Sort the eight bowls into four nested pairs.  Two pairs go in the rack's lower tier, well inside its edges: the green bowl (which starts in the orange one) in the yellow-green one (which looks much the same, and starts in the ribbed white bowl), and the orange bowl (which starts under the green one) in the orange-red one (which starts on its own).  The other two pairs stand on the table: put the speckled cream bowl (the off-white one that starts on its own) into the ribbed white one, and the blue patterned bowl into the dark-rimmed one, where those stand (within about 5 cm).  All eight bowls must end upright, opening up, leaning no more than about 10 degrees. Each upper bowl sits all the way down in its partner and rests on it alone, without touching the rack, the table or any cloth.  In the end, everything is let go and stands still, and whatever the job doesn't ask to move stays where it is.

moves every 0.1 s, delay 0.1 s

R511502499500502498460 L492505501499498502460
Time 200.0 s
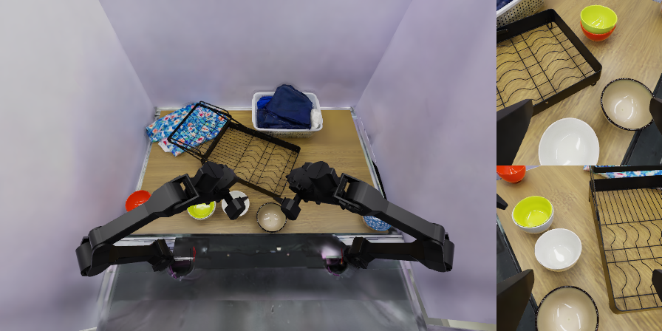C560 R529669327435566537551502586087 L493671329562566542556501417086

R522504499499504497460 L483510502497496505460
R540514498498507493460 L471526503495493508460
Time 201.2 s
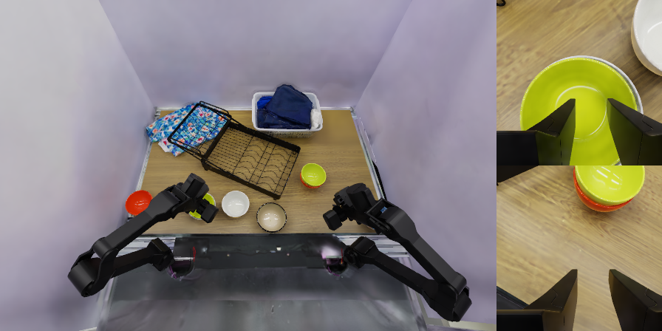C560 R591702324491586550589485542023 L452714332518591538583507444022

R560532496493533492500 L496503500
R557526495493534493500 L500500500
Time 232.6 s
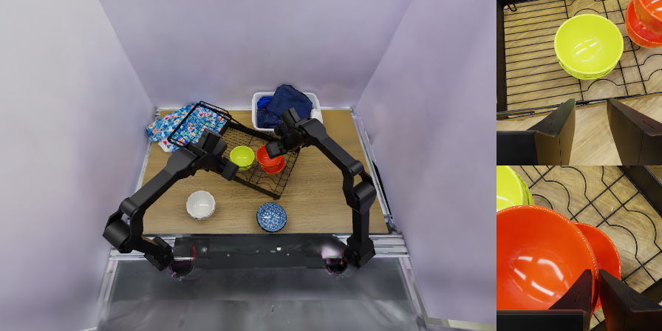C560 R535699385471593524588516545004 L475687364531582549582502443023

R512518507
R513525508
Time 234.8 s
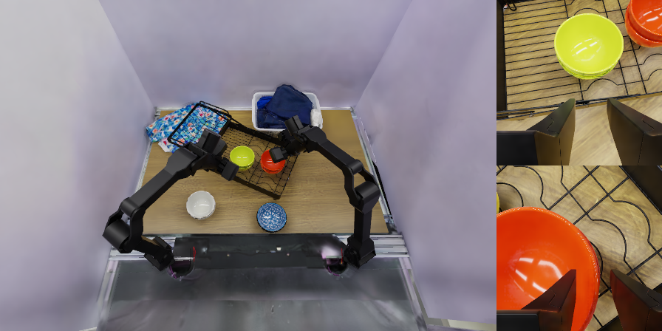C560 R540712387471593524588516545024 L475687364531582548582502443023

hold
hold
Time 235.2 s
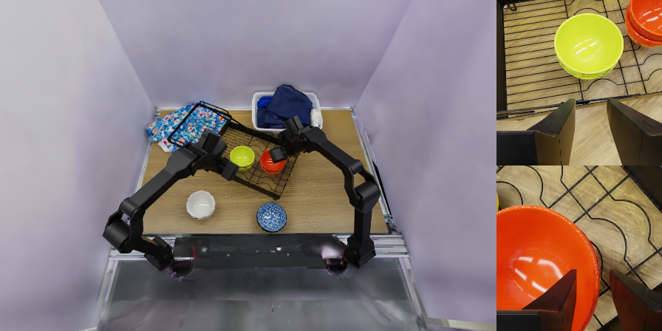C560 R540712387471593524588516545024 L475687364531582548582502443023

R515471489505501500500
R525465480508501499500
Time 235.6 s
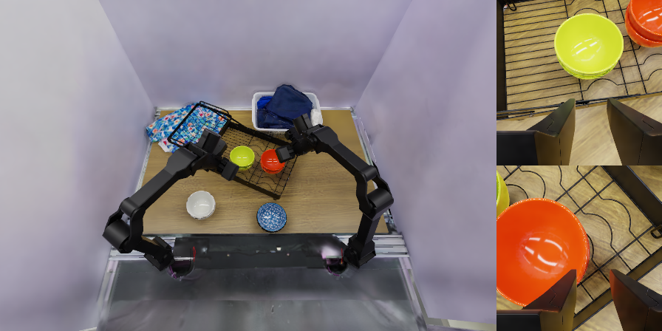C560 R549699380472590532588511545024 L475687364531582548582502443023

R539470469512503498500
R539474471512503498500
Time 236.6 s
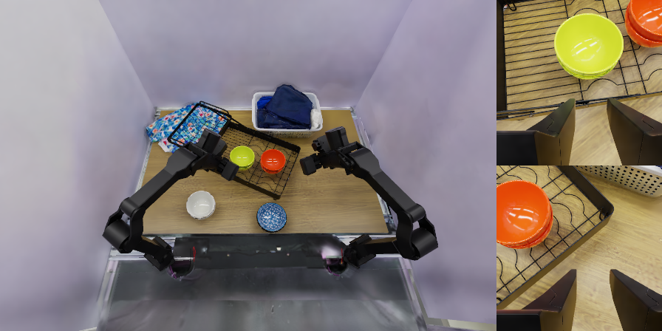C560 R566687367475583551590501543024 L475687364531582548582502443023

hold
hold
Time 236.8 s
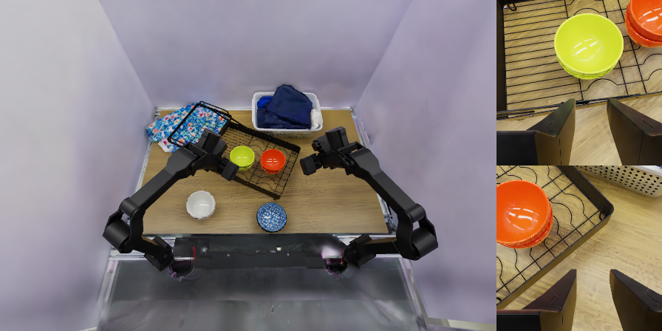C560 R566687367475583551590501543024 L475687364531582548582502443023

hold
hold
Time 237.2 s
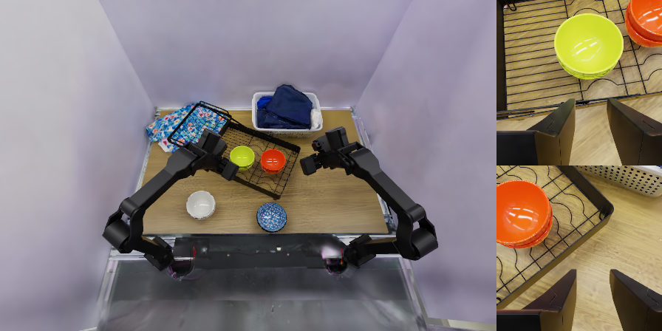C560 R566687367475583551590501543024 L475687364531582548582502443023

hold
hold
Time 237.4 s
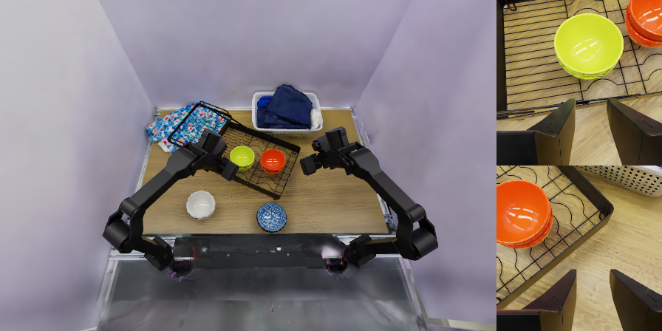C560 R566687367475583551590501543024 L475687364531582548582502443023

done
